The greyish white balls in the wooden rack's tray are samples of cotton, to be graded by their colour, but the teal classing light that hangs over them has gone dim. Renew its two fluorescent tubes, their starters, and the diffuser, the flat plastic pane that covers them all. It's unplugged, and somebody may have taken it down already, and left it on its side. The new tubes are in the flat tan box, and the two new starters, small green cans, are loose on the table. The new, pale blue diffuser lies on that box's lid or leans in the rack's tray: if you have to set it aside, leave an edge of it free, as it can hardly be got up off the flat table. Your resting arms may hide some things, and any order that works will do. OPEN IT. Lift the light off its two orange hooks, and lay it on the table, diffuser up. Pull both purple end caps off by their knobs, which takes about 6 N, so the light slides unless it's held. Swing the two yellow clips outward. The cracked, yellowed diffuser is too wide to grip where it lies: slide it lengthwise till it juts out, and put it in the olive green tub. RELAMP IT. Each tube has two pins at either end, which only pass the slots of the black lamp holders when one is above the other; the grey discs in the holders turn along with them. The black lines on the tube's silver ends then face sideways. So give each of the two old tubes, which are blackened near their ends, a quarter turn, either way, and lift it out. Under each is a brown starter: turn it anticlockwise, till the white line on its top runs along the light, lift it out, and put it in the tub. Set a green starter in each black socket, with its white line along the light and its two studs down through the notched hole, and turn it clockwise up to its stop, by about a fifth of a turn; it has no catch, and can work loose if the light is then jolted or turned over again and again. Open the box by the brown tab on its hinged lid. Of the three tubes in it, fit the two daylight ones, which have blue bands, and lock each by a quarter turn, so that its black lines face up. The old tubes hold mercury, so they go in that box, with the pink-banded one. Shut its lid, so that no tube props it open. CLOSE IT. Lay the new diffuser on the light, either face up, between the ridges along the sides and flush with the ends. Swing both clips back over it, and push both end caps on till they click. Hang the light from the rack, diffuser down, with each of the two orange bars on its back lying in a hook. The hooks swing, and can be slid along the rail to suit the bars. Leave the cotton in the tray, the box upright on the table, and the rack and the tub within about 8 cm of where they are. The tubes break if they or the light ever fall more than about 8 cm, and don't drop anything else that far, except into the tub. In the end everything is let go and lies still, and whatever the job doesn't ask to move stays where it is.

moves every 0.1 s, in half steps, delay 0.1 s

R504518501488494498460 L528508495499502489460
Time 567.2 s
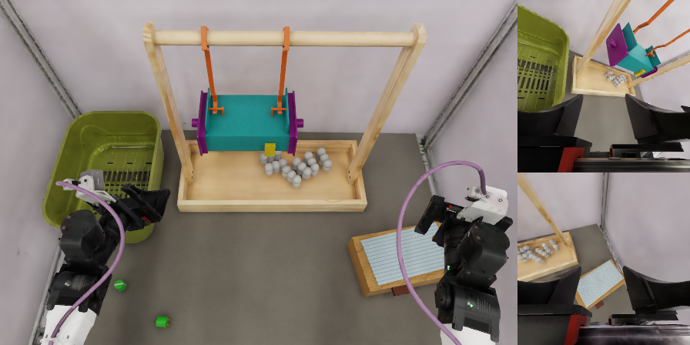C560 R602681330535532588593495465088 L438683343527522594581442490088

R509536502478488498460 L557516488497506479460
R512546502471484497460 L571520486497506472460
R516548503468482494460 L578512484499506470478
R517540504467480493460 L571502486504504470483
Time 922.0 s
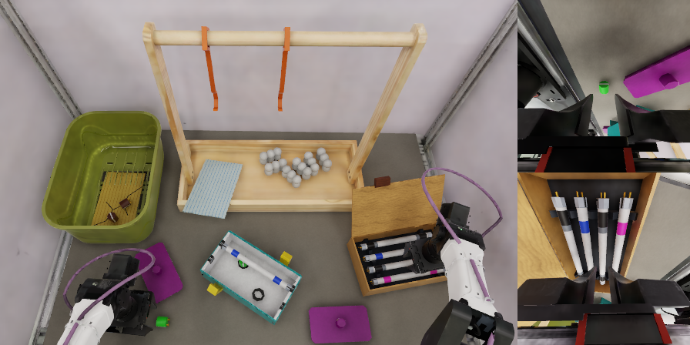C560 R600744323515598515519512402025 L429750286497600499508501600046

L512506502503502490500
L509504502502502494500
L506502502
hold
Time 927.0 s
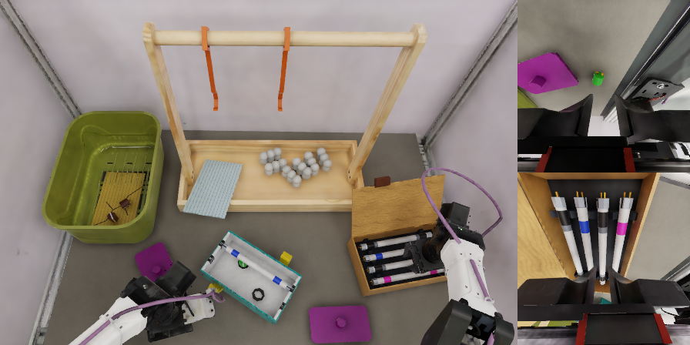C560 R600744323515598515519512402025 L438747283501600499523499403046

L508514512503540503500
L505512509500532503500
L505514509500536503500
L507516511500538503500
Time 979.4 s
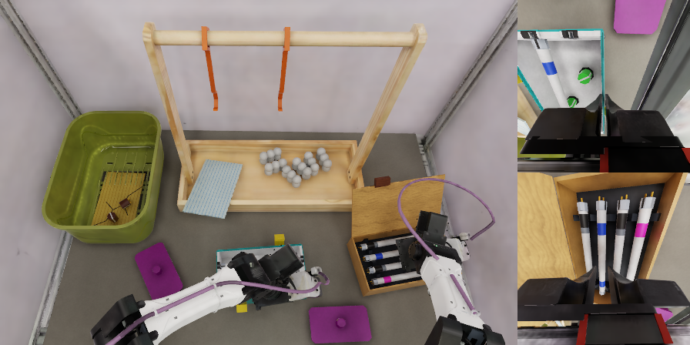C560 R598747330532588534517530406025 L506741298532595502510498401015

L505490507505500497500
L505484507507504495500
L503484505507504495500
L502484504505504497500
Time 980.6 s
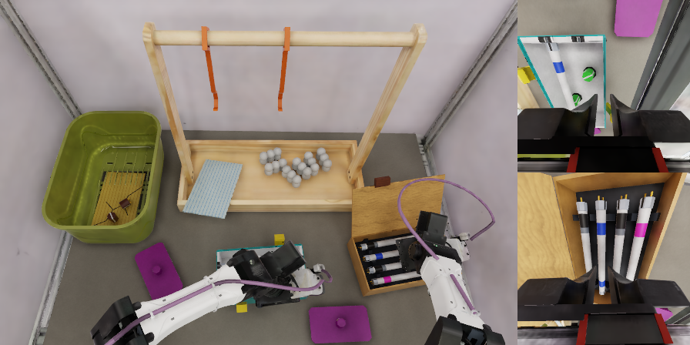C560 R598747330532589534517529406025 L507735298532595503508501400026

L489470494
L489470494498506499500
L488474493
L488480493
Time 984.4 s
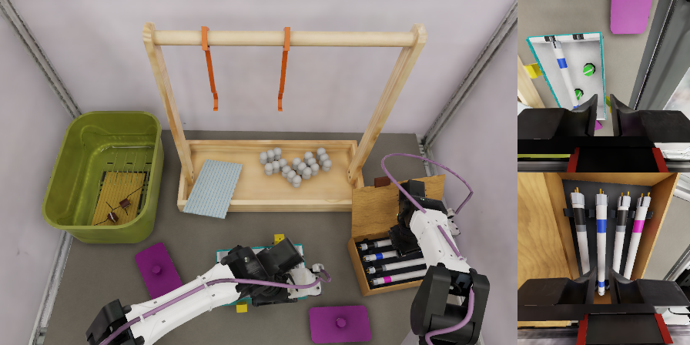C560 R597749331537593498519490402025 L506730298533594502505500400026

R502492504
hold
hold
hold
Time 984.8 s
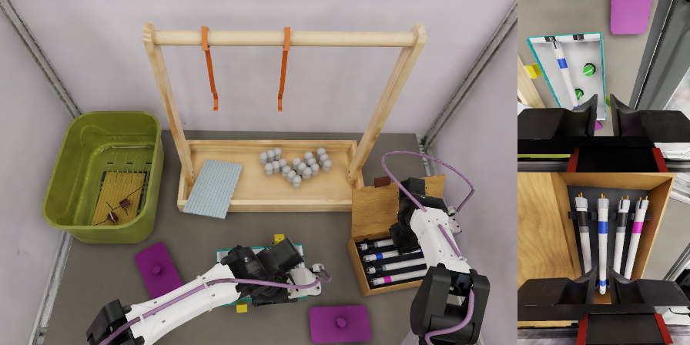C560 R597747332538592498519490402025 L506730298533594502505500400026

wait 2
R503500513516500503500
R504498524533498507500
R505500512549498510500
R502494504558498512500
R504486508551496511500
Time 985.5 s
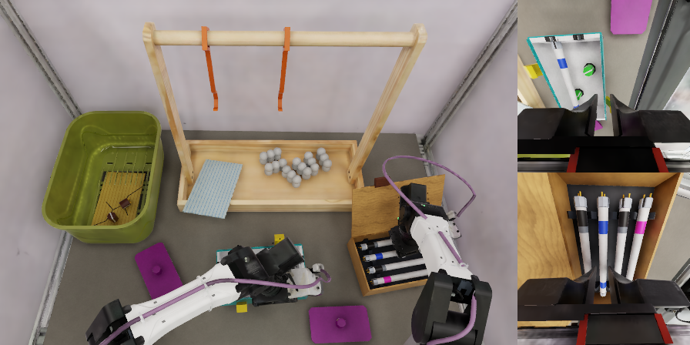C560 R597749330537593508517502402025 L506730298533594502505500400026

R501484521545494509500
R496492523536492509500
R494504508529494509500
R496502499526494509500
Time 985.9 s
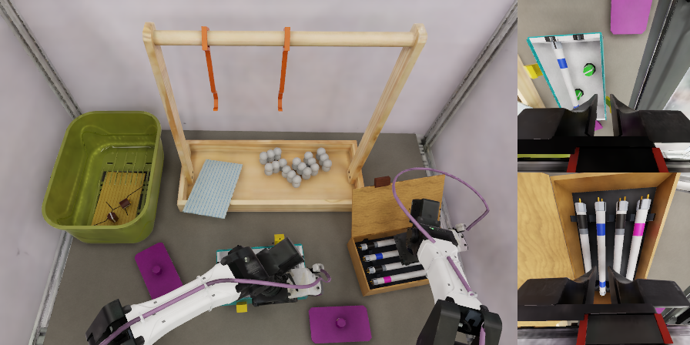C560 R598748330536591522516517403025 L506730298533594502505500400026

R496496502528494507500
R496492507523494506500
R495492512517492504500
R496494515512492505500
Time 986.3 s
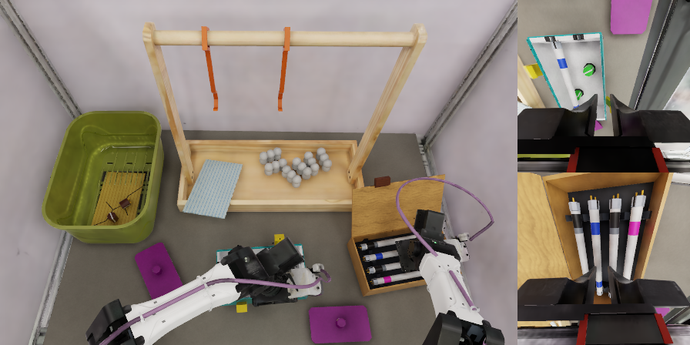C560 R598748328534589529515525404025 L506730298533594502505500400026

R495498512510492503500
R495498509509492505500
R495498509509494505500
R495498506507494504500
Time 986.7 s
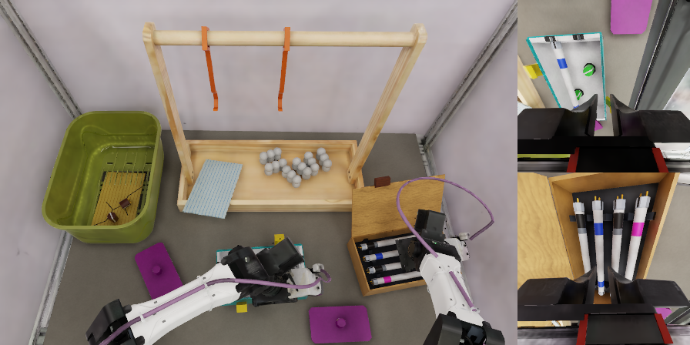C560 R598748329533589531516527405025 L506730298533594502505500400026

R496498505506496502500
R497498503
hold
hold
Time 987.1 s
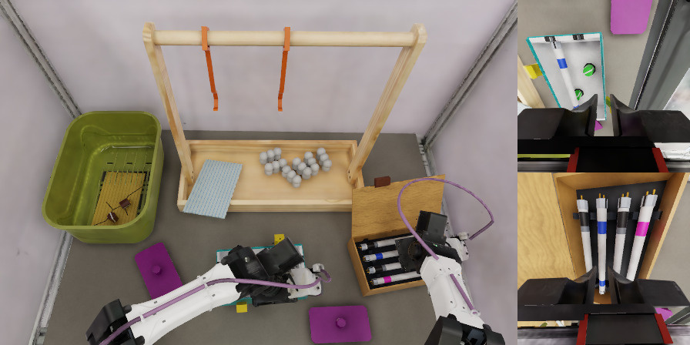C560 R598747330531589534518530406025 L506730298533594502505500400026

hold
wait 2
R499504486481502497500
R498506475465502495500
R497502482448502491500
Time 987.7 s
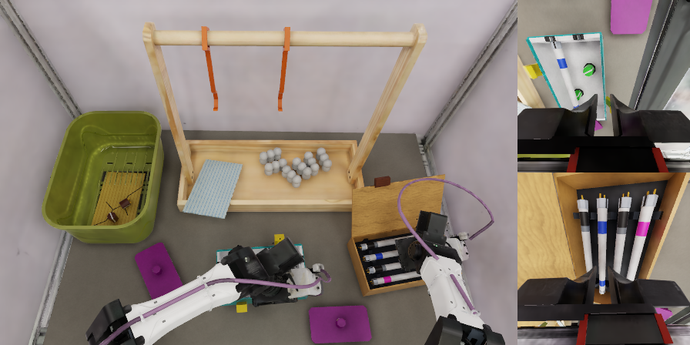C560 R597748329531589533518528406025 L506730298533594502505500400026

R500498497443502487500
R498498499452502489500
R502500488459504490500
R504500483466506490500
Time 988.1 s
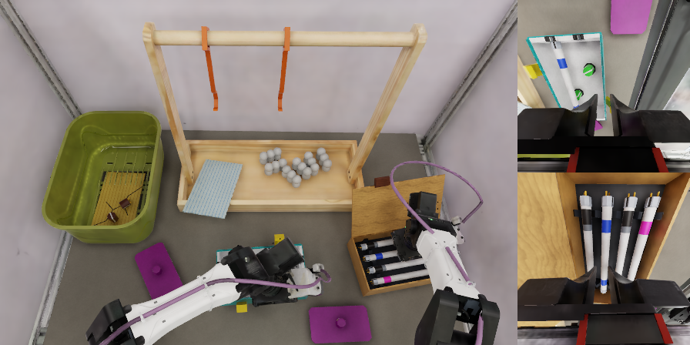C560 R596747332533593516521509403025 L506730298533594502505500400026

R506496492469506490500
R503496503472504490500
R503498503475504490500
R504498495479504491500
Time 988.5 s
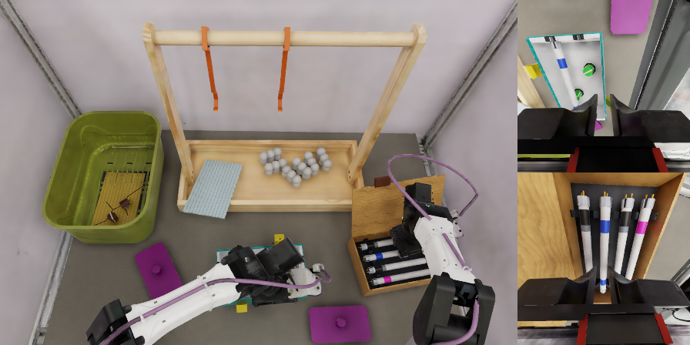C560 R597747333535594505521497402025 L506730298533594502505500400026

R503500490484504492500
R505498488488504493500
R505498491491504492500
R504498495492504494500
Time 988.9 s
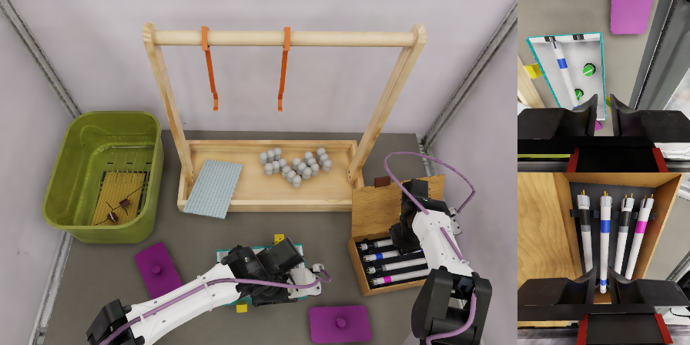C560 R597747332535594502520494402025 L506730298533594502505500400026

R505498497494504492500
R504498498494502495500
R503500497495502496500
hold
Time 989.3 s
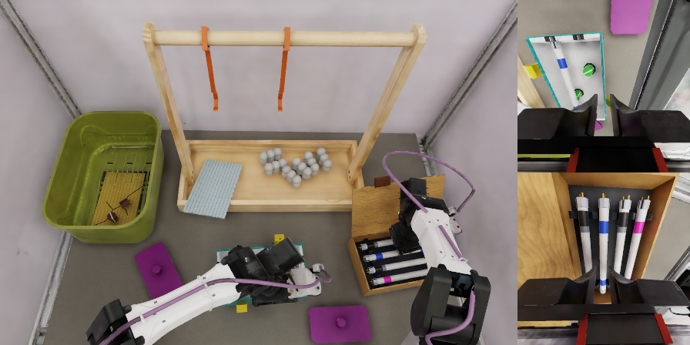C560 R597747332538593499519491402025 L506730298533594502505500400026

hold
hold
hold
hold
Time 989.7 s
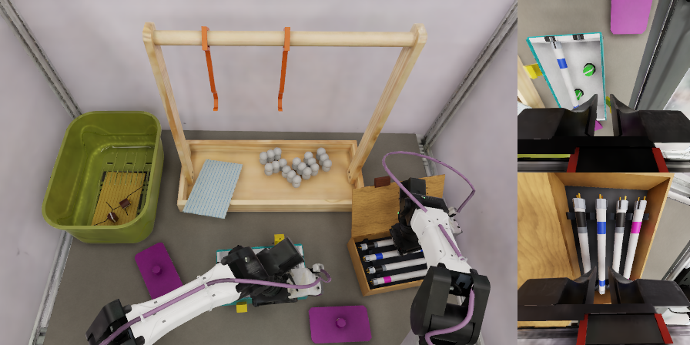C560 R597747332538592498518490402025 L506730298533594502505500400026

hold
R501500514519498503500
R504498527535498505500
R504498517550498508500
R501492506559496513500
R502486507551496511500
R500484516544496510500
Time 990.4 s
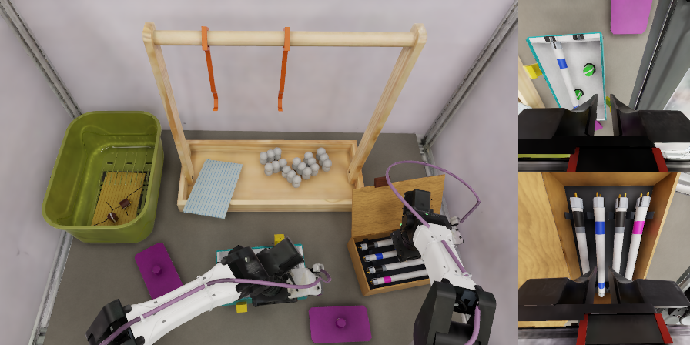C560 R598748330537592511517505402025 L506730298533594502505500400026

R496492520535494508500
R495504503529494509500
R495504493528494507500
R498496496530494507500
